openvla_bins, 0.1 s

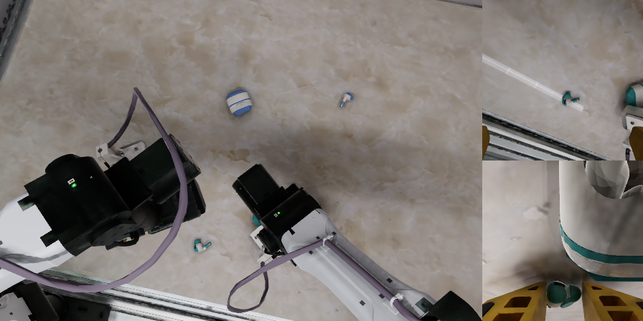R 125 93 766, 35 -3 94, -61 -77 20, 22. L -124 80 629, 9 16 98, 93 -37 -2, 91. Camera 779, -1 -24 -97

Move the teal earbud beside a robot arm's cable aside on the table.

126 126 123 126 124 129 51 128 128 128 128 128 128 251
